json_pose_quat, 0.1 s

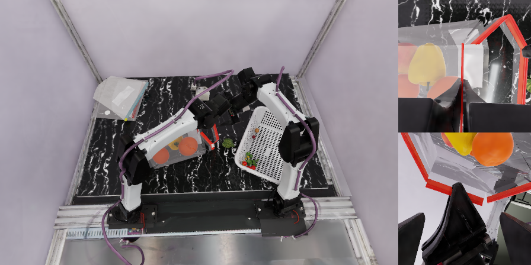R 338 -43 222, -6 72 -69, -85 -40 -35, 88. L 326 35 199, 68 19 -71, 15 -98 -13, 2. Camera -176 37 954, 51 -2 -86, -3 -100 0
{"right": {"position": [0.338, -0.043, 0.222], "rotation": [0.329, -0.809, 0.437, 0.214], "gripper": 0.088}, "left": {"position": [0.326, 0.035, 0.199], "rotation": [0.087, -0.923, -0.047, -0.372], "gripper": 0.002}}

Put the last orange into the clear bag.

{"right": {"position": [0.334, -0.073, 0.233], "rotation": [0.303, -0.810, 0.442, 0.240]}, "left": {"position": [0.326, 0.034, 0.199], "rotation": [0.087, -0.923, -0.047, -0.373], "gripper": 0.000}}
